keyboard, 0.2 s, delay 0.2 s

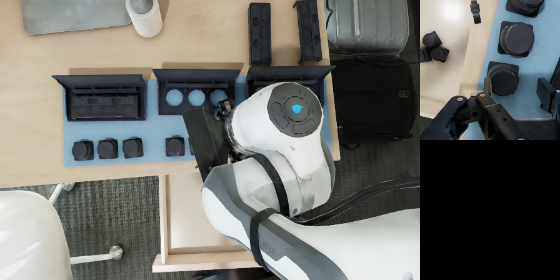R 61 746 57, -17 98 -3, -30 -2 95, 57. Camera 793, 4 100 7, 100 -4 0

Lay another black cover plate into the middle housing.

> d7 r21 w19 i2 q8 l1 z2
